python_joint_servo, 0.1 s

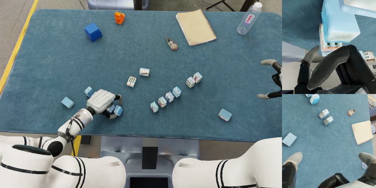R joints 6 -58 1 -98 -90 89 4, 324 -396 220, 45 44 -77, 87 -3 49, 100, tips 3 71 143, -1 162 136, -16 84 83, -30 82 71, -46 85 63. L joints -14 -87 -9 -100 89 47 26, 272 139 32, -17 -70 -70, 93 -34 12, 46, tips 20 87 128, 37 129 143, 35 81 84, 45 81 68, 59 83 57. Camera -4 7 856, 39 3 -92, 2 -100 -3
right.servo_j([0.097, -1.017, 0.016, -1.705, -1.563, 1.560, 0.078])
right.gripper.move(0.100)
right.move_thumb(0.003, 0.071, 0.143)
right.move_index(-0.001, 0.162, 0.136)
right.move_middle(-0.016, 0.084, 0.083)
right.move_ring(-0.030, 0.082, 0.071)
right.move_little(-0.046, 0.085, 0.063)
left.servo_j([-0.244, -1.524, -0.151, -1.737, 1.548, 0.825, 0.457])
left.gripper.move(0.046)
left.move_thumb(0.020, 0.087, 0.128)
left.move_index(0.037, 0.129, 0.143)
left.move_middle(0.035, 0.081, 0.084)
left.move_ring(0.045, 0.081, 0.068)
left.move_little(0.059, 0.083, 0.057)

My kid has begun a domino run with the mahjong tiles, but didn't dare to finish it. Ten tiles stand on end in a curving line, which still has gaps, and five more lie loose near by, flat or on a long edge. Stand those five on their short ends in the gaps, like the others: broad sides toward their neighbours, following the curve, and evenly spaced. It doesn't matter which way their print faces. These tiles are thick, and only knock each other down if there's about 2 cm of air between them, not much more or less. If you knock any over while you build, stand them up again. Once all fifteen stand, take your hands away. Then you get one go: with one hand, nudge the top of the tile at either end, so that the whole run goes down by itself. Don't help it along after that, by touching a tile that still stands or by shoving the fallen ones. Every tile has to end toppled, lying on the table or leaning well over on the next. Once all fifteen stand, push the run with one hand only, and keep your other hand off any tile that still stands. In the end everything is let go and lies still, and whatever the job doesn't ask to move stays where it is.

left.servo_j([-0.240, -1.507, -0.156, -1.766, 1.534, 0.822, 0.475])
left.gripper.move(0.055)
